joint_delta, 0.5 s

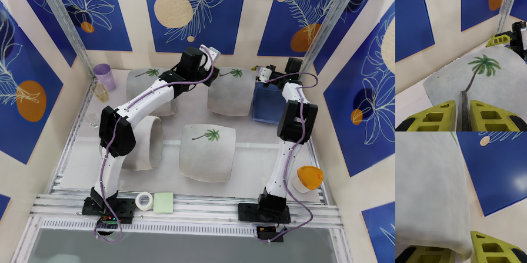R joints -12 137 112 -4 -65 -77, 607 -282 186, 55 81 -21, 62 -23 75, 10. L joints -38 124 119 -19 2 1, 499 -93 294, 70 -59 -40, -64 -77 1, 11. Camera -180 -42 930, 51 1 -86, 3 -100 1

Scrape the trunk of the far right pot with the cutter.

R500500500500500500490 L479554585485492502489
